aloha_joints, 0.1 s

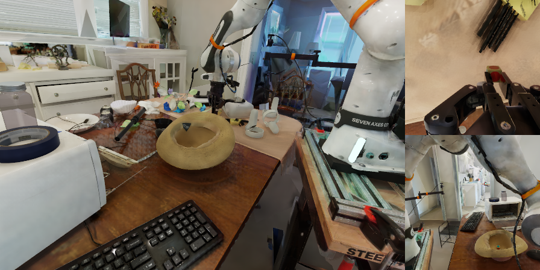R joints -18 46 -18 -104 26 146 -103, 511 -372 72, 0 1 -100, -77 64 1, 18. Camera 285 666 414, 24 -88 -42, -95 -30 7
[-0.311, 0.795, -0.321, -1.822, 0.450, 2.553, -1.797, 0.21]

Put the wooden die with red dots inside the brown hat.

[-0.150, 0.604, -0.405, -2.025, 0.427, 2.544, -1.589, 0.00]
